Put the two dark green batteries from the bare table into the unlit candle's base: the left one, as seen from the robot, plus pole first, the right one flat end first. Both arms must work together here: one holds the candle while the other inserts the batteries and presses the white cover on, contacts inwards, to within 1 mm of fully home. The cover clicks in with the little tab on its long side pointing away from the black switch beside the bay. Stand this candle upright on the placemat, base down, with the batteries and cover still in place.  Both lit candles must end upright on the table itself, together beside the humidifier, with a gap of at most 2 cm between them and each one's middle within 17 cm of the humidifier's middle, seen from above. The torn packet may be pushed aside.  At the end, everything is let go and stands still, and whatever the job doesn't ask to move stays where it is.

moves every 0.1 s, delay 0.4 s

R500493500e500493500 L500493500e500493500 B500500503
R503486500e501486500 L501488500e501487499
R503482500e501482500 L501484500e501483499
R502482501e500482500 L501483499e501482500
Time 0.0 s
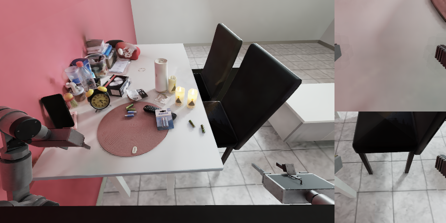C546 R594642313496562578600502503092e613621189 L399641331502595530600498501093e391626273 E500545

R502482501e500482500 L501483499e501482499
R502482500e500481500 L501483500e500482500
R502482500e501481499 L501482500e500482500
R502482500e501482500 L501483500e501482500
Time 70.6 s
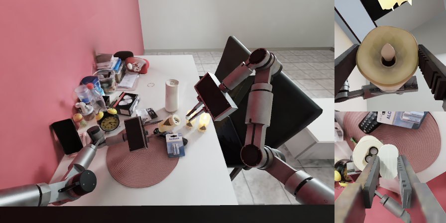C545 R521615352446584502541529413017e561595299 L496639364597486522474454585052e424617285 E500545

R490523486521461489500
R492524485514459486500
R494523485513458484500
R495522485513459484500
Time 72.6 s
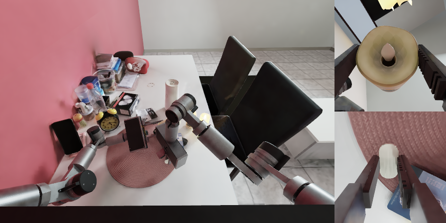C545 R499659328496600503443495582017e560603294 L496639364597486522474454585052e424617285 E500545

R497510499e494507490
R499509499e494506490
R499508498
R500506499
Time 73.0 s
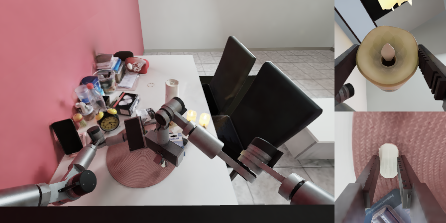C545 R495663327501600500419501558017e555599294 L496639364597486522474454585052e424617285 E500545

R500503500
hold
hold
hold
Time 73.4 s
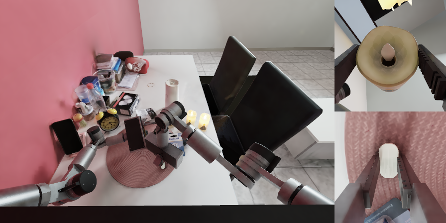C545 R495667327500600500419500559017e554602291 L496639364597486522474454585052e424617285 E500545

R500499500500500500514
R500499500500500500514
R500500500500500500507
hold
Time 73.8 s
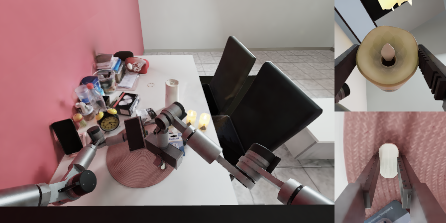C545 R495668327500600500419500559017e554602291 L496639364597486522474454585052e424617285 E500545

hold
hold
R500498500
R500497500
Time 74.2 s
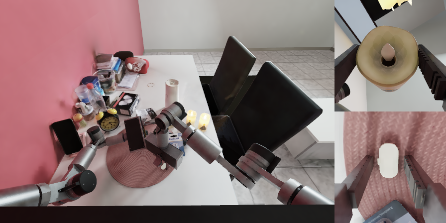C545 R495668326500600500419500559030e554602291 L496639364597486522474454585052e424617285 E500545

R500498500
hold
hold
hold
R500498500
R500497500
R500498500
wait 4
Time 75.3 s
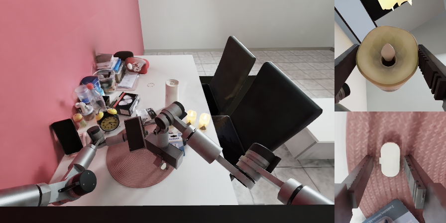C545 R495667326500600500419500558030e554602291 L496639364597486522474454585052e424617285 E500545

R500499500
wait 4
R500499500500500500483
R500499500500500500483
R500500500500500500491
hold
hold
hold
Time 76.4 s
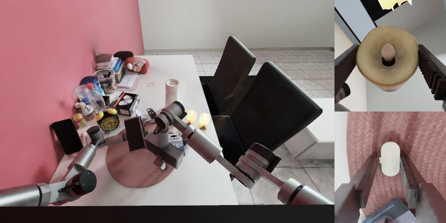C545 R495667326500600500419500558020e554602291 L496639364597486522474454585052e424617285 E500545

R500493500500500500506
R500486500
R503480501500510501500
R507476501499520502500
R512477501498532504500
R516478502497542505500e506514491
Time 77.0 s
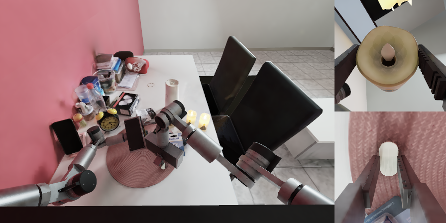C545 R495665326500600500419501558017e554602292 L496639364597486522474454585052e424617285 E500545

R518480502497545506500e504516487
R517480501497546506500
R515480503497545506500
R514481506497545506500
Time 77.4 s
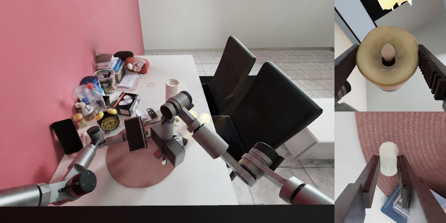C545 R497656327496600499439498580017e555602293 L496639364597486522474454585052e424617285 E500545

R512482509493543508500
R509482510489542512500
R507482514486541515500
R505483517485540516500
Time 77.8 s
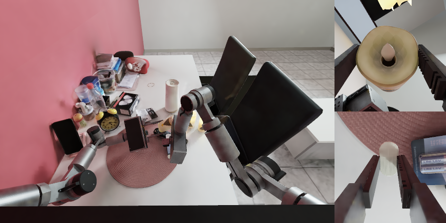C545 R505646328486599501513501599017e557608288 L496639364597486522474454585052e424617285 E500545

R504483519486541516500
R503483520486541516500
R503483520486540517500
R503483519486540517500
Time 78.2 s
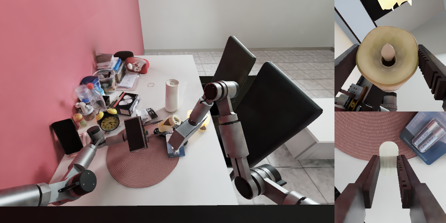C545 R508638334467594499567524570017e557608286 L496639364597486522474454585052e424617285 E500545

R504483517484538515500
R505483516483536513500
R505482515481533509500
R506482513478529507500
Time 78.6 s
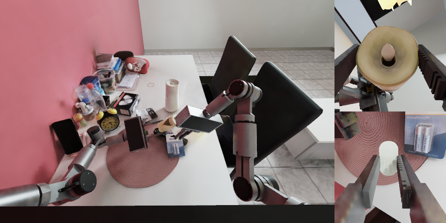C545 R511631342446584507584553512017e555609284 L496639364597486522474454585052e424617285 E500545

R507481512478528506500
R507482511478528506500
R507482511478528507500e501485513
R507481511478528507500e503486514
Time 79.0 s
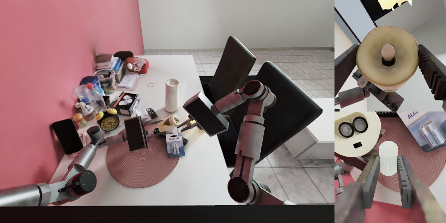C545 R513624349439577516564561453017e550605283 L496639364597486522474454585052e424617285 E500545

R506486510479527506500
R502490509479527506500
R494501508484521506500
R487511507490515505500e498507493
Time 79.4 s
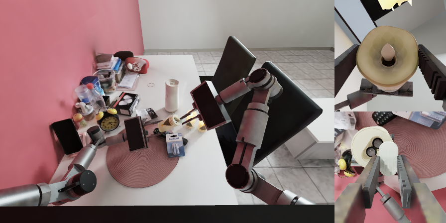C545 R516617353437576516529542414017e548598288 L496639364597486522474454585052e424617285 E500545

R487514504493511504500e501512492
R490512503495508503500
R494507502498504501500
R498502500
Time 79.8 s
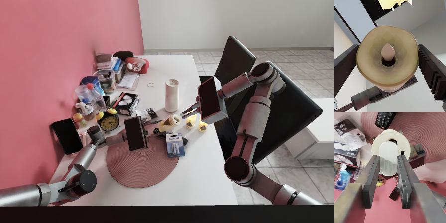C545 R515615357436575518493518402017e547594289 L496639364597486522474454585052e424617285 E500545

hold
hold
hold
R498501499
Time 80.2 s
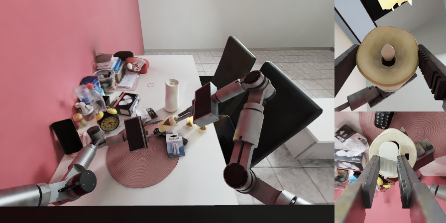C545 R512619358436574520483511402017e546597287 L496639364597486522474454585052e424617285 E500545

R496503497
R496502498
R499500499e504503501
Re505503502
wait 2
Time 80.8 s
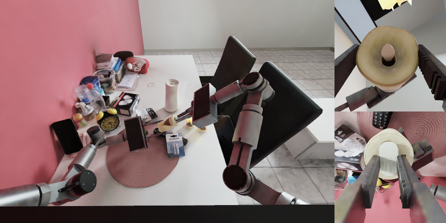C545 R511619358436574520483511402017e545597286 L496639364597486522474454585052e424617285 E500545

hold
R500501501
R500502501
R500502501
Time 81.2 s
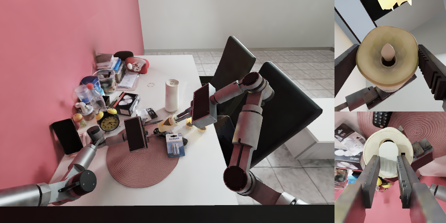C545 R511619358436574520483512402017e546598286 L496639364597486522474454585052e424617285 E500545

R499502501e508506502
R498502500e509507502
R499502500
R498501500
R498502500
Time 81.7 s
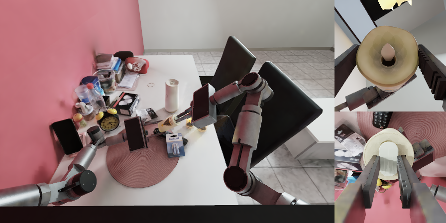C545 R510620358436574520483512402017e546599286 L496639364597486522474454585052e424617285 E500545

R498502501
R498502501
R499501500e507505502
R499502500e509506502
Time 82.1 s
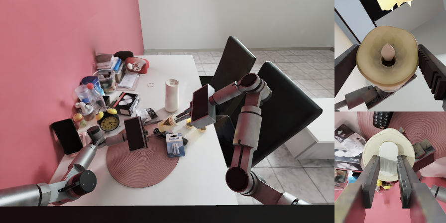C545 R510620358436574520483512402017e548600286 L496639364597486522474454585052e424617285 E500545

R498503500
R500500500
R500500500
hold
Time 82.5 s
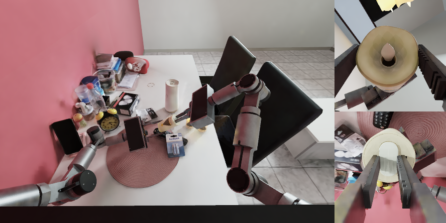C545 R509621359436574520483512402017e550601286 L496639364596487523474454585052e424617285 E500545

R500500500
R501499499
R502498499
hold
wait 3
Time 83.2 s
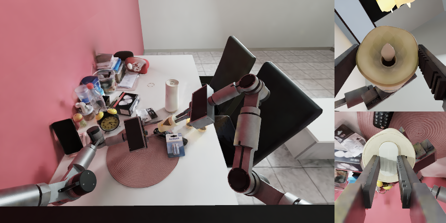C545 R509621359436574520483512402017e551602287 L496639364596487523474454585052e424617285 E500545

R500500500500500500514
R501499499500500500510
hold
hold
R504495499
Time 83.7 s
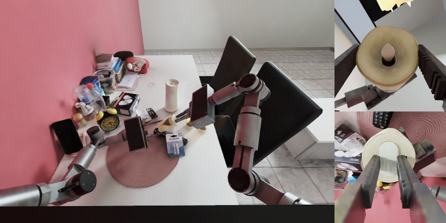C545 R510621359436574520483512402020e551602287 L496639364596486523474454585052e424617285 E500545

R509490498
R510488498
R510488498
R506493499e507501504
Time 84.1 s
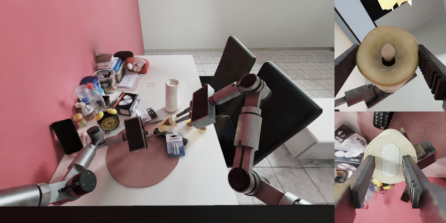C545 R510621358436574520483512402027e551602287 L496639364596486522474454585052e424617285 E500545

R502498500e505502502
hold
hold
hold
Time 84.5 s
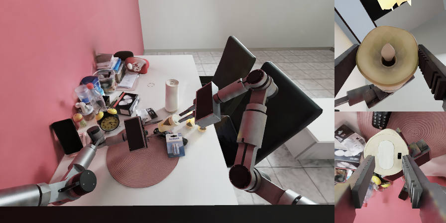C545 R513617357436574519484511402027e552601288 L496639364596486522474454585052e424617285 E500545

R506492498500500500540
R512485496500500500540
R517487499504496497539 L503499497507501507490
R519492501508491493526 L507498493514502513490
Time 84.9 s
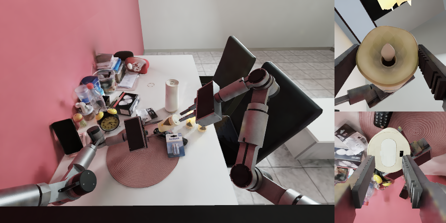C545 R514616357436574520483512402027e553601289 L496639364596486522474454585052e424617285 E500545

R518500504511487490513 L512497488521504519490
R516507506513484488500 L514497484526505524490
R515510506514484487500 L510497485529506524490
R515509507514484487500 L506498486529508522490
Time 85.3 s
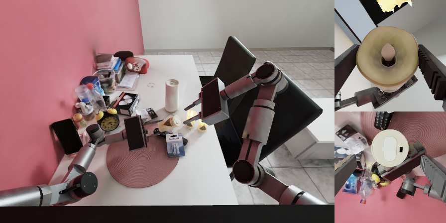C545 R519613356437575519489516402069e556600292 L497638364597491521478446581052e426618283 E500545

R516509507513484487500 L500499488530512517490
R516509507513484487500 L496500489532516514490
R515509507514484487500 L491501491532517513490
R515509506514484487500 L490501492531518512490
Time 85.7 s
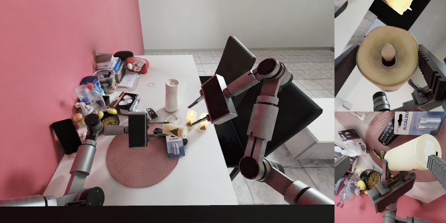C545 R526615358447582521516535408076e562601295 L501637358597518514508416554052e431620278 E500545

R515510506514483487500 L489501493531518513490
R515510507514483487500 L489500492531518513490
R516509507513484487500 L489500492531518512490
R516509507513484488500 L489501492532518512490
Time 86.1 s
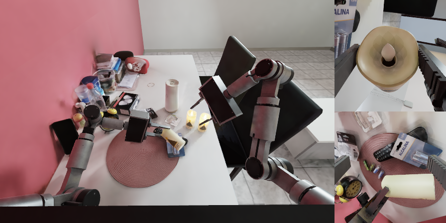C545 R531618361456586526542545421076e567604296 L500637354594532506532406511052e427620280 E500545

R515509506514484488500 L488502493532517513490
R515510506514484487500 L488503493531517513490
R515510507514484487500 L486506492530520511490
R516509507514484487500 L485508492528524509490
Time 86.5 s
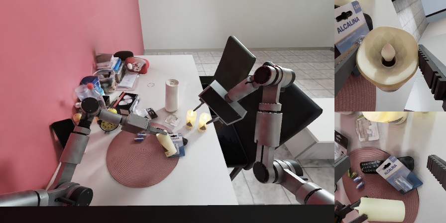C545 R538623364466587535572548450076e575609294 L495637350586550500544425451052e420619284 E500545

R516509506513484487500 L484509494527525508490
R515509506513483487500 L485509495527525508490
R515509506514483487500 L488509496519517506490
R515510506514484488500 L491509497510509503490
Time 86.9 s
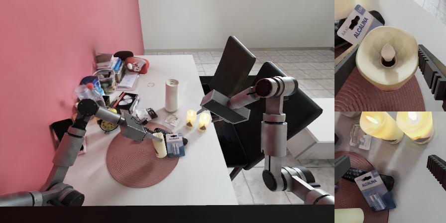C545 R544626367472585545587542476076e582614291 L491638347578563503536460416052e414620285 E500545

R515510506513484488500 L495509499504503501490
R515509506514484487500 L499510499
R513507505511487490500 L500508500
R510507504508490492500 L500506500
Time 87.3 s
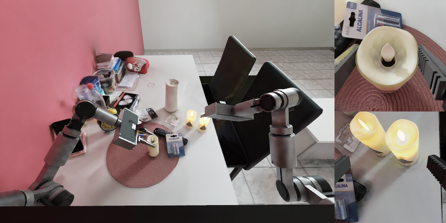C545 R551630370475578557597523511076e594620285 L484642344571571502505498400052e405620286 E500545

R505503502504495496500 L499503500
R502501500
hold
hold
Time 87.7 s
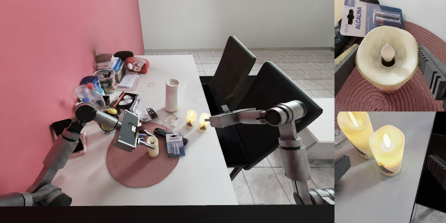C545 R556633372474572565594503534076e604624278 L484644344571570503504500400052e404621285 E500545

R497504503 L499501500500501501525
R495509506 L499501500500501501525
R493514510 L499501499500500500521
R491517513 L500500500500500500507
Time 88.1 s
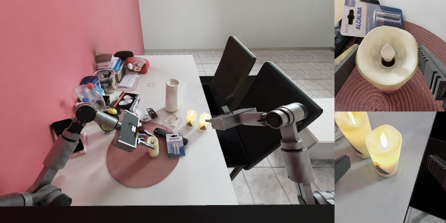C545 R557634372474571566593500537076e607624277 L484644344571570503504501400052e404621285 E500545

R491517513
R492516513
R494514513 L489487499
R494514513 L478474499
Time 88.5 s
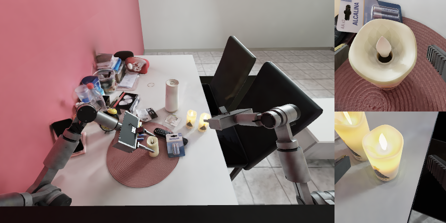C545 R555638376474571566593500536076e605625277 L484646344570571502503500400076e404621285 E500545

R495511511 L474465510
R496508509 L474461520
R498503505 L485475514
L497492504
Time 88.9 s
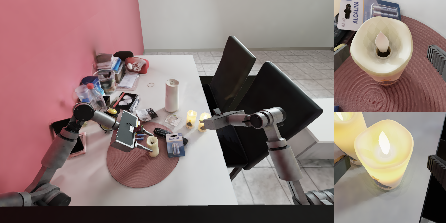C545 R552646381474571566593500536076e603625277 L481643343570571502503500400076e402620286 E500545

hold
hold
hold
R499500500501500500460
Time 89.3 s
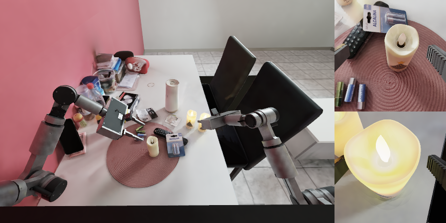C545 R551649384474571566593501536076e602625278 L473630349570571503503501400076e398614292 E500545

R497500501501500500460
R498499501500500500460
R499499500500500500460
R500495500500500500460
R500490500500500500460
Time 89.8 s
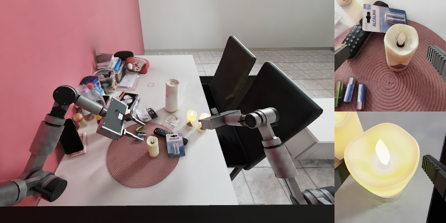C545 R551648385474570566593500536066e602625278 L473631349570571503503501400076e398614292 E500545

R506488509500500500460
R513486519
R519489529
R521492536
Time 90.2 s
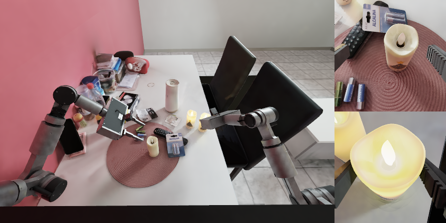C545 R550648384474571566593500536052e601624279 L473631349570571503503501400076e398614292 E500545

R500496536
R480499534
R467501532
R464501532
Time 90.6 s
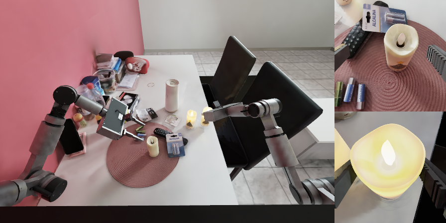C545 R554643391474571566593500537052e602621284 L473631349570571503503501400076e398614292 E500545

R464502530
R467502529
R476504522
R484505515e480486507
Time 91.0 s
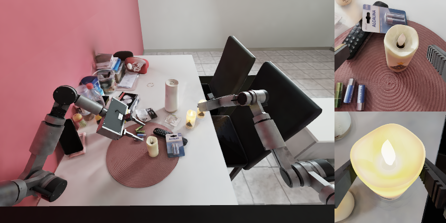C545 R548644408474571566593500536052e594612295 L473631349570571503503501400076e398614292 E500545

R491506510e485492503
R493506506
R497505503
R499503501
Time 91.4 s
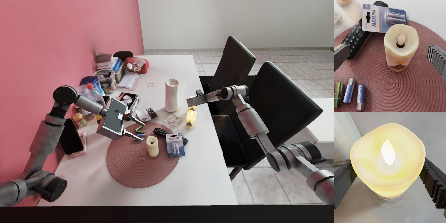C545 R537646418474571566593500536052e584603302 L473631349570571503503501400076e398614292 E500545

hold
hold
hold
hold
